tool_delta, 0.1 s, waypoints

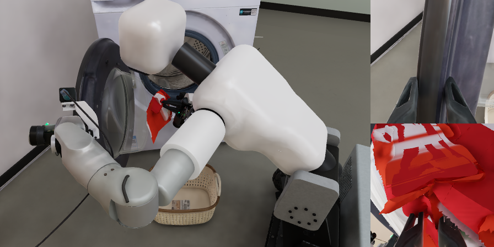R -86 587 811, -94 -33 2, -33 94 1, 10. L -264 415 511, -26 32 91, 96 9 25, 18. Camera 1028, 0 65 76, 100 0 0

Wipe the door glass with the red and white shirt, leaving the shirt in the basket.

R500499502500500500490 L500499500500499500495
